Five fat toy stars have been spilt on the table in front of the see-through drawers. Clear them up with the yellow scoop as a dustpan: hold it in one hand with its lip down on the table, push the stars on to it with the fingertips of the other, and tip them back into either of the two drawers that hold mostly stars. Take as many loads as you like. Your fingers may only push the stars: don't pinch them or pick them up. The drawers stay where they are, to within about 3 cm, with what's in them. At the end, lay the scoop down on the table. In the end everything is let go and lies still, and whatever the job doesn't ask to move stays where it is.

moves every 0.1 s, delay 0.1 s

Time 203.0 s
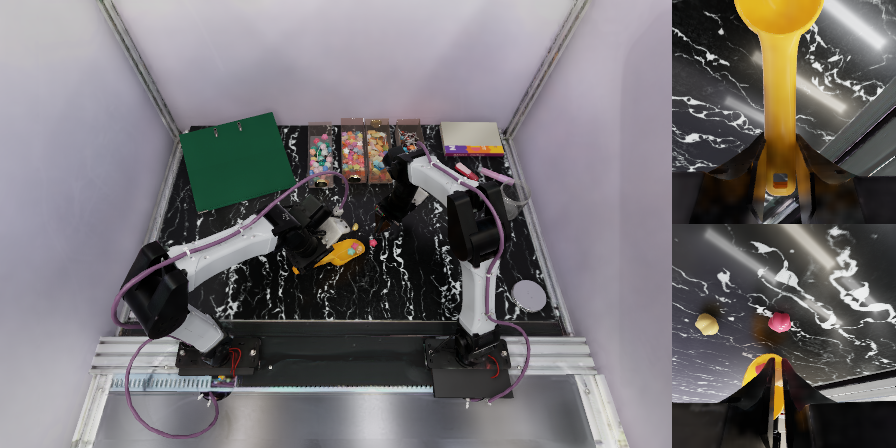C559 R528723379481598490567505426005 L479713349525595516555500416022

R501502500
hold
hold
hold
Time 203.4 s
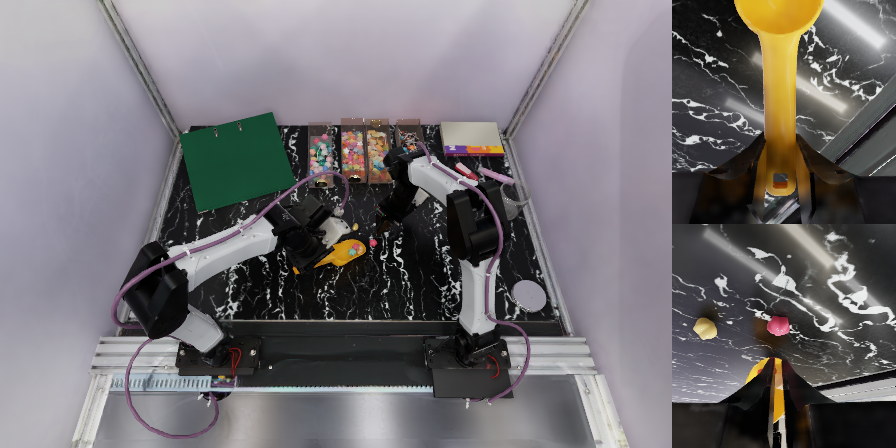C559 R528724379481598489566504425005 L480713349526595516553500416022

hold
hold
hold
hold
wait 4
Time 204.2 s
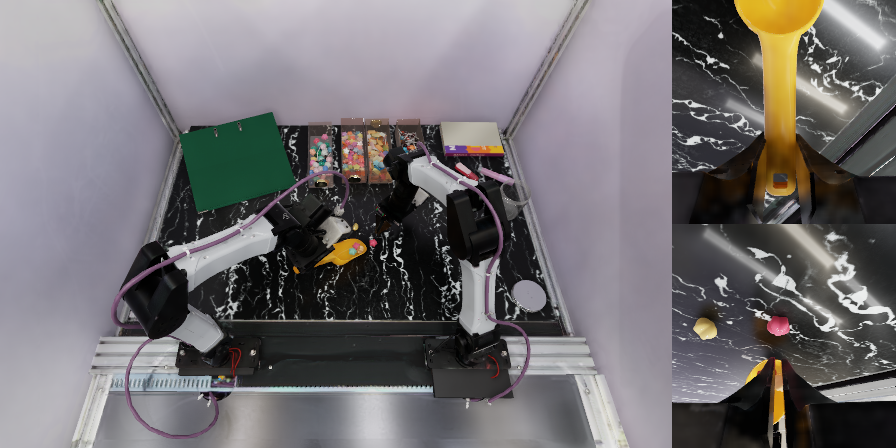C559 R528724379481598489566504425005 L480713349526595516553500415022

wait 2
R503501501499503499500 L500501501
R506501502498507499500 L501502501
R510504505496513498500 L504503503499500502490
R513506507495517497500 L506504504498500503490
R511513504495515498500 L507505504497500505490
R507518502496512498500 L505506502495500508490
